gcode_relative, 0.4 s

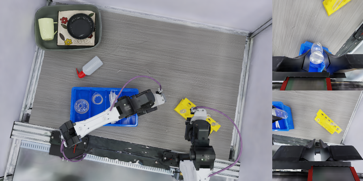R 178 -273 271, 52 9 -85, 16 -99 0, 16. L 253 -50 176, 24 -42 -87, -87 -50 0, 45. Camera 147 -22 1526, 12 1 -99, 18 -98 1

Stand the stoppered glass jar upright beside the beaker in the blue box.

T1 G91 G1 X0.0 Y0.0 Z0.0 A0.0 B0.0 C0.0 S16.1
T2 G91 G1 X-16.0 Y41.7 Z4.0 A0.4 B0.0 C-5.9 S0.0
